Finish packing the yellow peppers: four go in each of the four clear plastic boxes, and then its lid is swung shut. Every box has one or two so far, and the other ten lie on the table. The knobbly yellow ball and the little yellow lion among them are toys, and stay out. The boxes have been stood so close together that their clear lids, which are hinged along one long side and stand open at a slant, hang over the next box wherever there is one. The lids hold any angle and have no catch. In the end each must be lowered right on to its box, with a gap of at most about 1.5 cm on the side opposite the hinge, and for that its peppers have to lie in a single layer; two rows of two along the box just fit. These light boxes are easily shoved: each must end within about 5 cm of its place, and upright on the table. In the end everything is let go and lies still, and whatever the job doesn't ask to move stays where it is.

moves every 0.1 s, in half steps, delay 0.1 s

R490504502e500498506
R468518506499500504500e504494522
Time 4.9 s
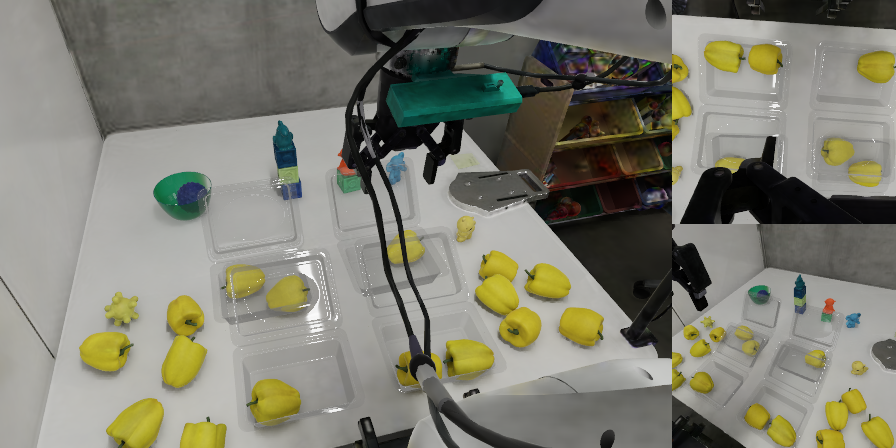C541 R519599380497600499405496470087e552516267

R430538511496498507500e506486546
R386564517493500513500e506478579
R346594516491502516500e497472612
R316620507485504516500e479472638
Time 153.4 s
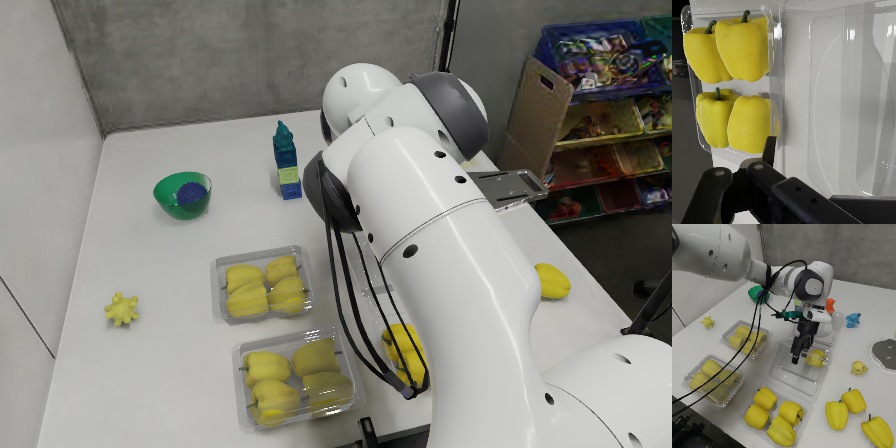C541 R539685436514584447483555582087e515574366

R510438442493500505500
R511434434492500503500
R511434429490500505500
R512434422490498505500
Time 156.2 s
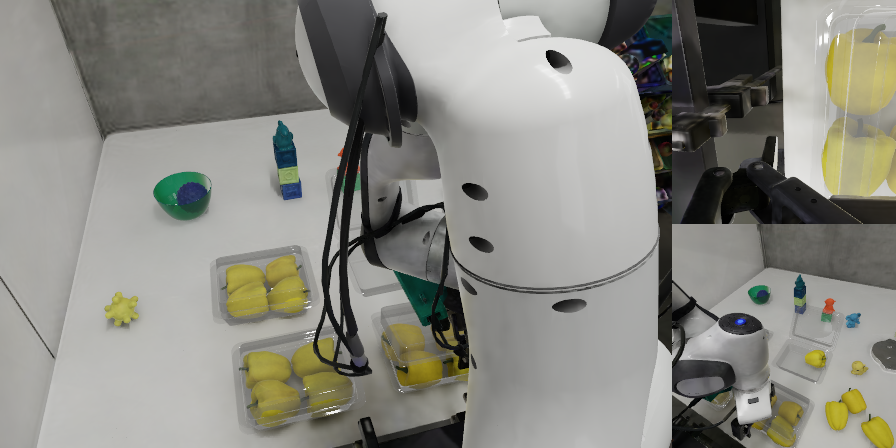C541 R551687376502599487478513597087e521525332

R520534481508498500500
R523532483506498497500
R524528486
R522520491
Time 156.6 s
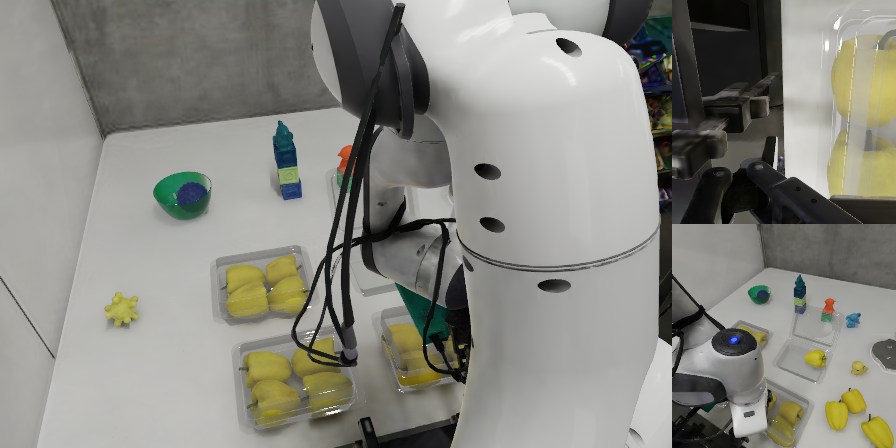C541 R551691374500599489478511597087e522527336

R522520493
R522520493
R524522492
R524522492
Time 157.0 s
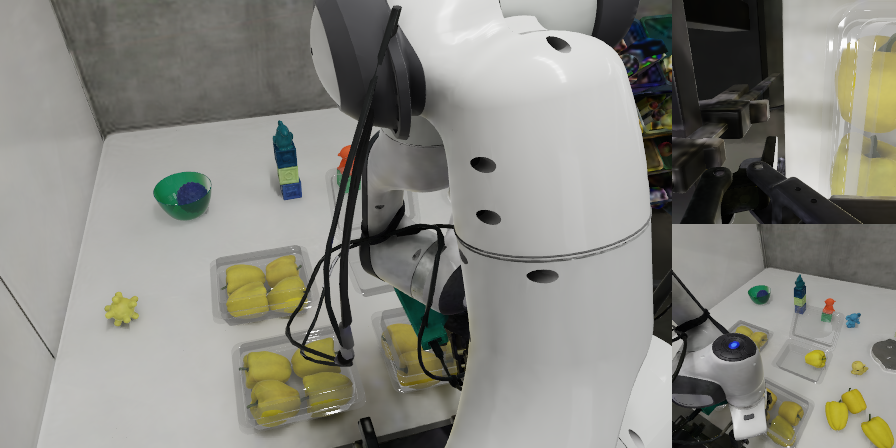C541 R550694373500599489478511597087e522529339

R525518493
R525512493
R524506495
R524504495
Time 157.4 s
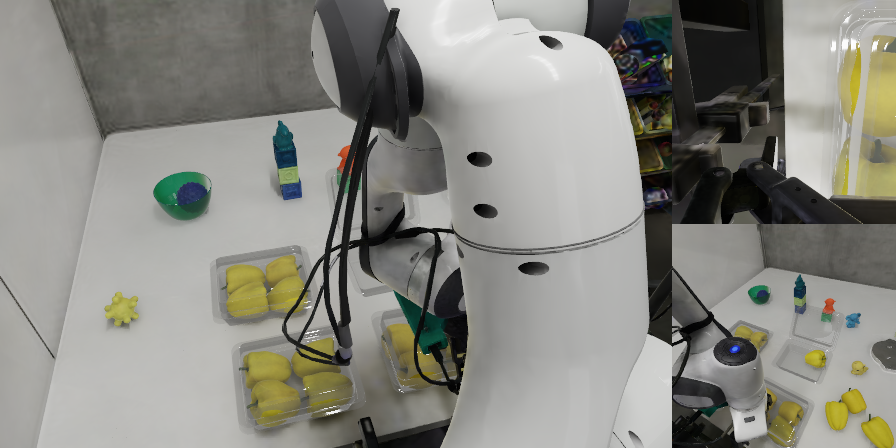C541 R550695373500599489478511597087e522530340

R524504495
R524504495
R521504492
R515504492
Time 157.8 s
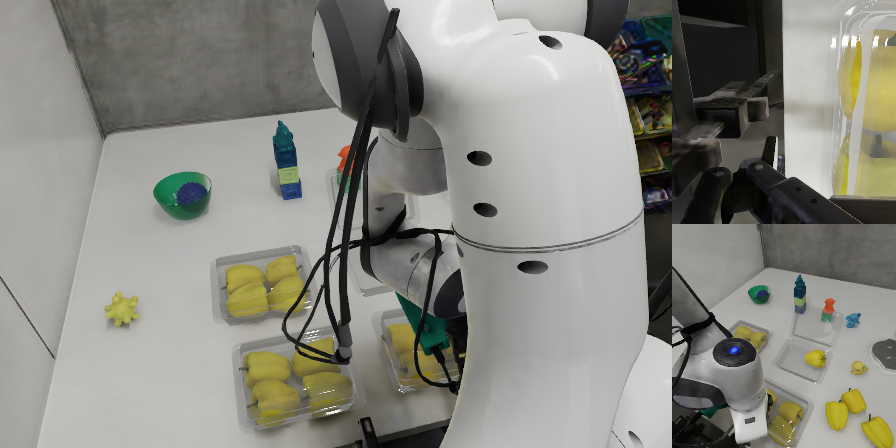C541 R552695373502600490478510597087e522530341

R510504493
R507502493
R504502493
R504502493
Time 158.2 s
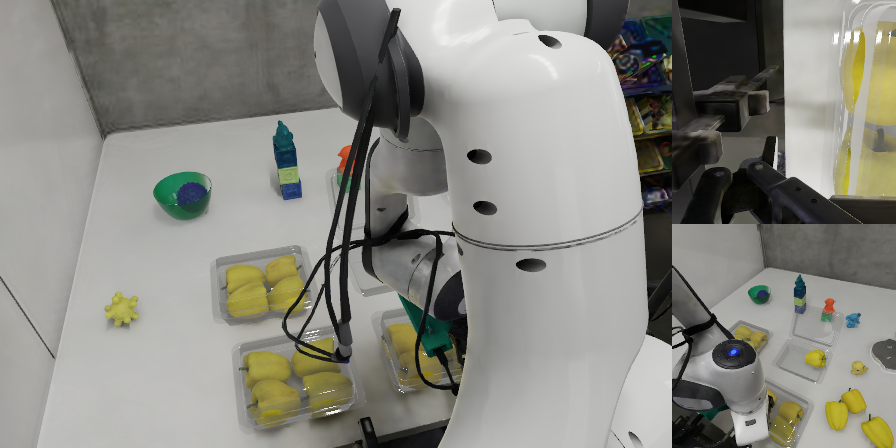C541 R553696373503600491478509597087e522531341

R502502491
R502502491
R501502493
R501502493
R500502494
R500502494
R500502494
R500502494
R500502494
R498502496
R498502496
R498502496
R498502496
R498502496
R500480497
R500458497
R519450518500506500500
R526444543502512504500
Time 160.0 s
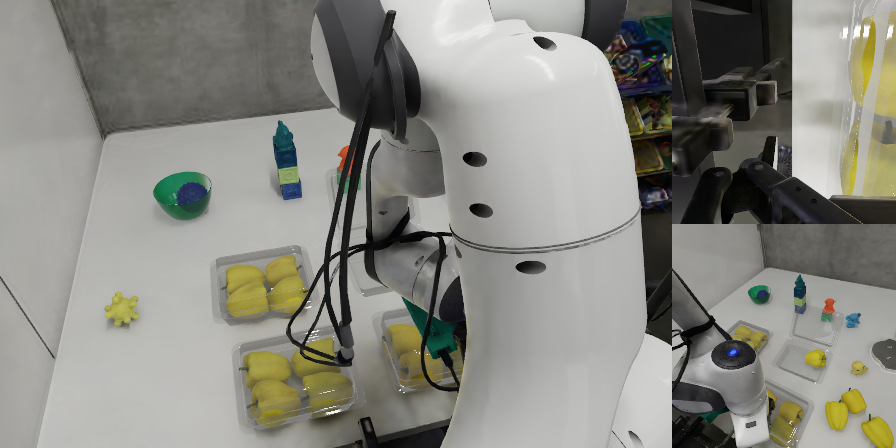C541 R558694372506599489477512597087e522530340

R524446563506514508500
R529452578507516510500
R533460588507516510500
R536466591507516510500
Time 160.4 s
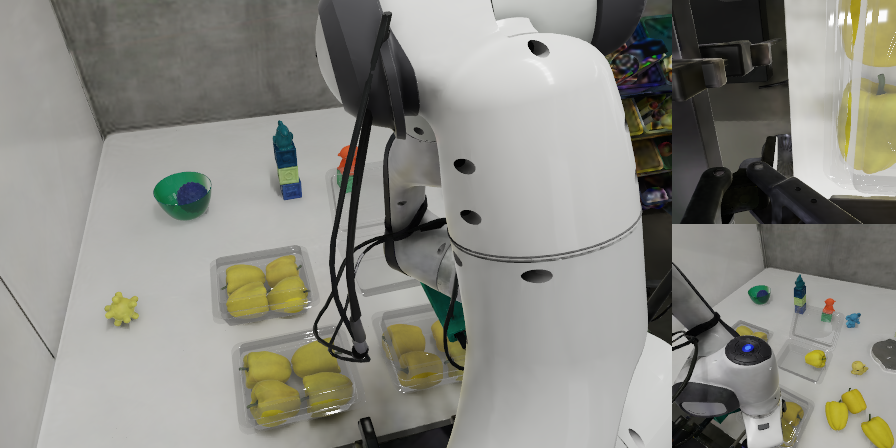C541 R565690378506599490483511598087e524529339

R543472594506516508500
R551478596505516507500
R552482594504516504500
R556484595503516503500
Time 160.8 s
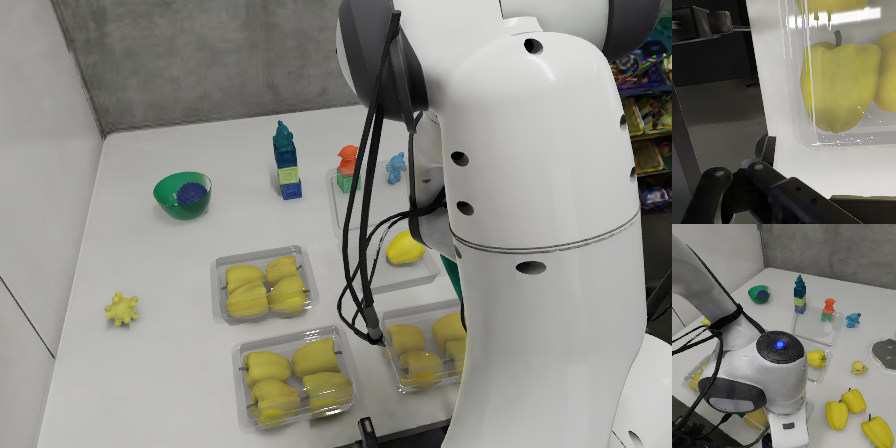C541 R574687388503600493491507599087e527530343

R558484597503514503500
R556484595503514503500
R559484598503514503500
R559484598503516503500
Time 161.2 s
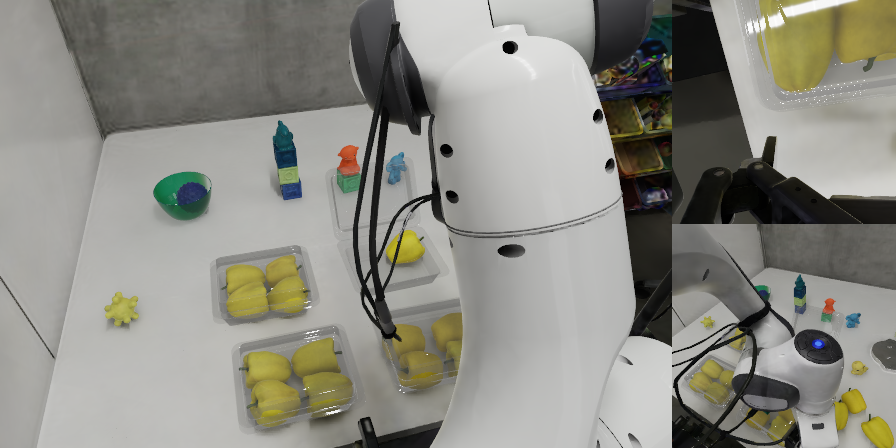C541 R583687398502600494498506600087e530535348

R559484598503516503500
R561484599503514503500
R562482601504514501500
R559482601504514501500
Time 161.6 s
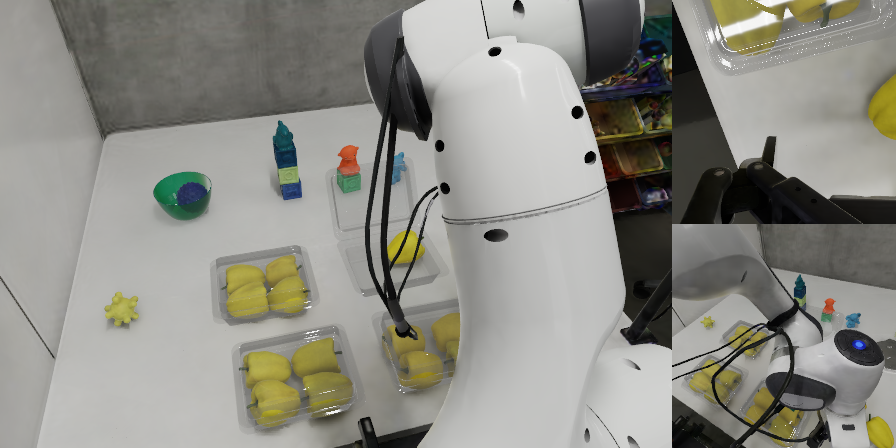C541 R593688408501600495505504600087e533540354

R559482601504516501500
R559482604504516501500
R558480602504514501500
R559480604506514503500
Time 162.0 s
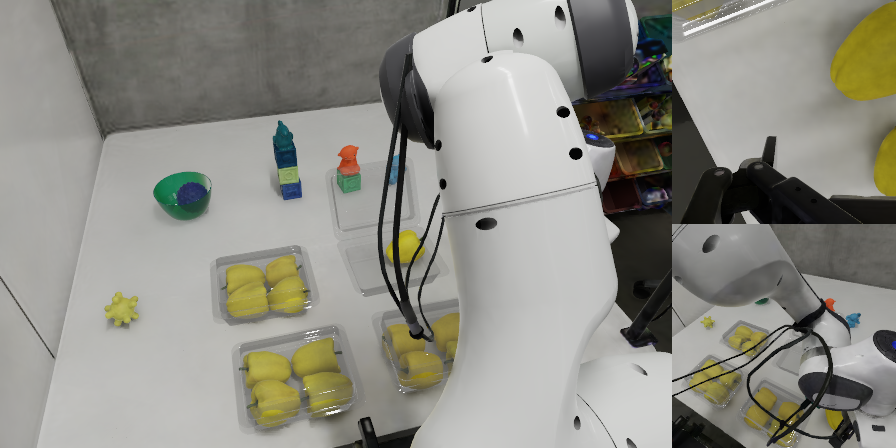C541 R604688418502600497512503599087e537547360

R556480601504514504500
R549480597504514504500
R538480589504512501500
R529480581504508501500
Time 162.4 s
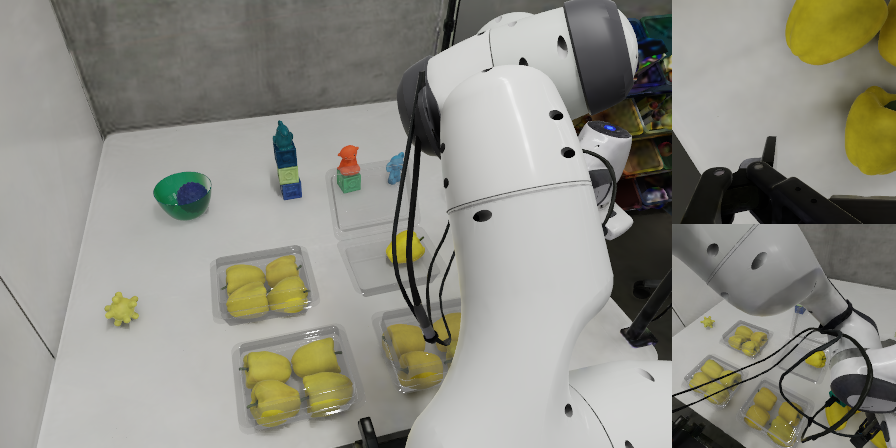C541 R613689426501600498518502598087e542553364

R519478574504506501500
R511476567503506503500
R508474562504506504500
R507470558504506504500
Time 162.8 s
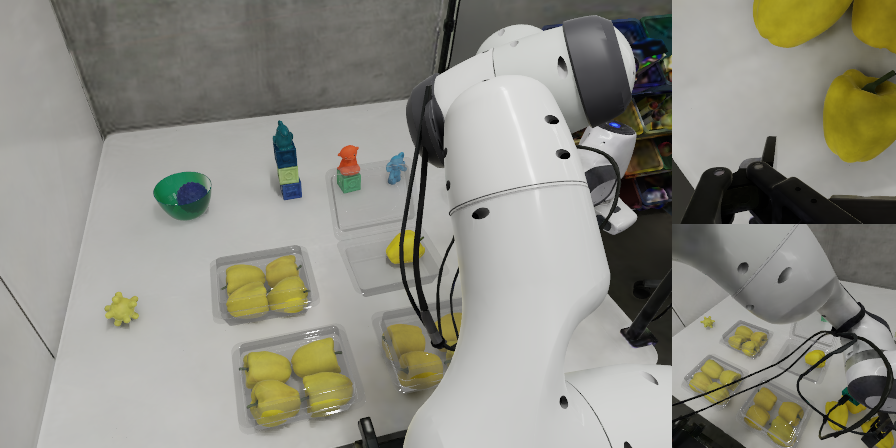C541 R617691431501600498521502598087e545558367

R506468555506506503500
R505468554506504503500
R502468554506504503500
R498466552504504504500
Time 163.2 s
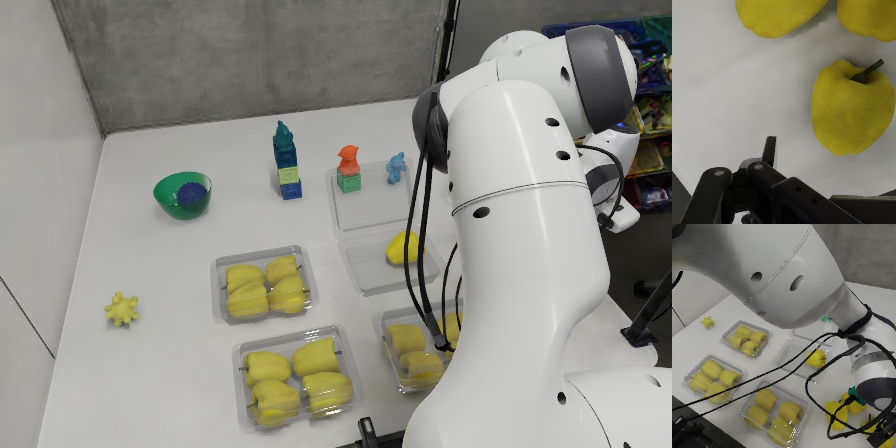C541 R620692433502600498522501597087e546560368

R493466548504504504500
R492464544
R489464541
R487462540
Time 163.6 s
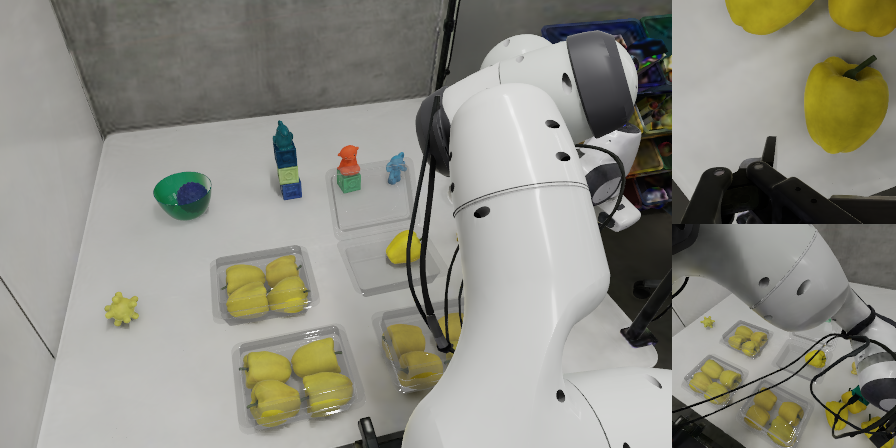C541 R621692435501600498523502597087e547562368

R486462539
R489464533
R494472519
R497480503
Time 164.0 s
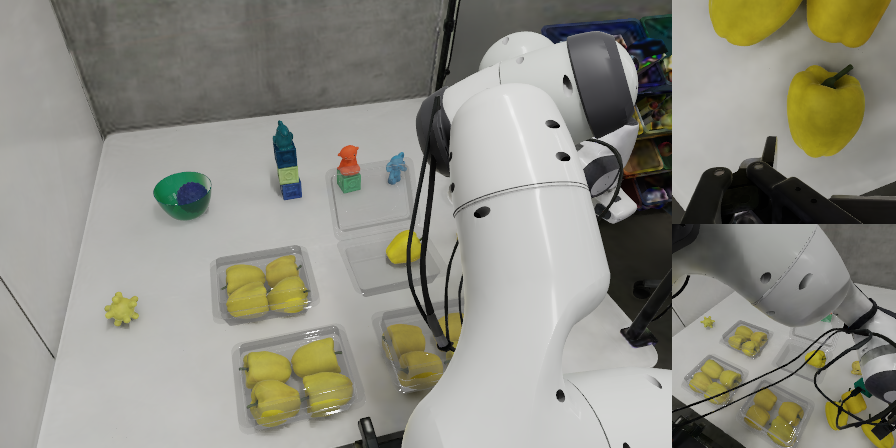C541 R619688440500600501524499597087e547561368

R500488494
R501494490
R500498492
R498500493
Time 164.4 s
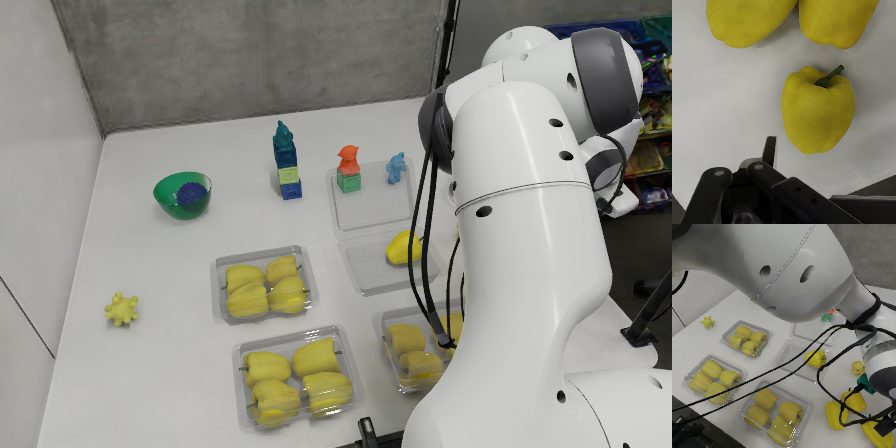C541 R619687440499600501524500597087e548561368

R495502493
R497502494
R497500497
hold
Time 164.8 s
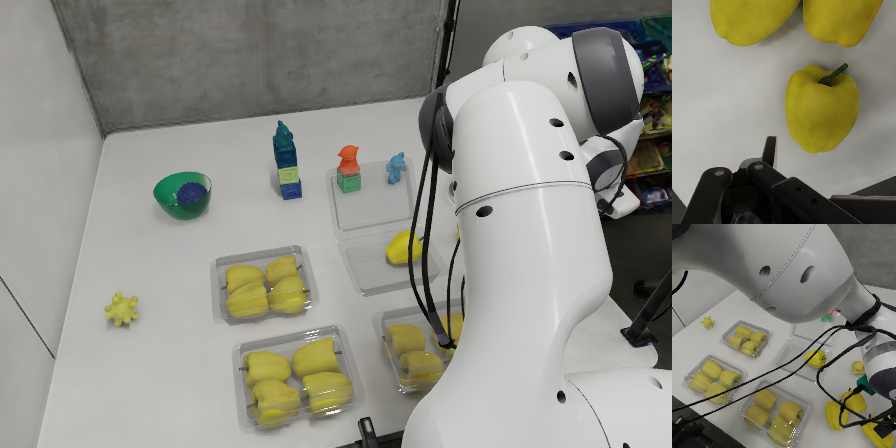C541 R620687439499600500524500597087e548560368

hold
hold
hold
hold
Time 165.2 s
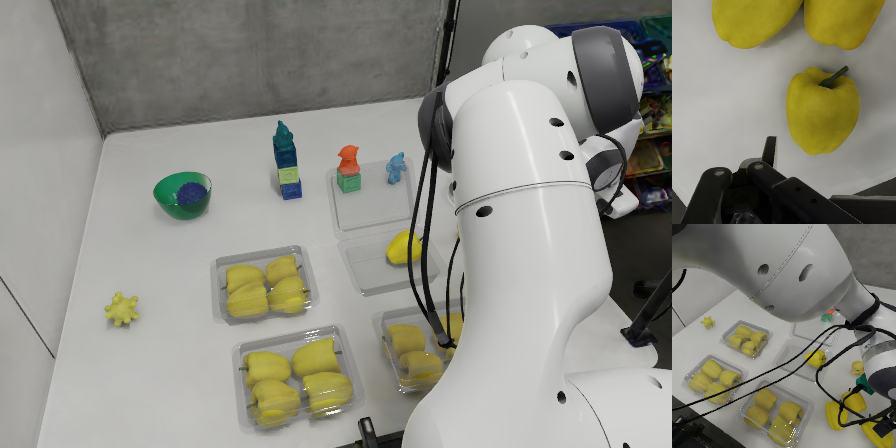C541 R619687439499600500524500597087e547560368

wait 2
R500522500
R497544500500502497500
R496572502
R497598506501504499500
R502596510
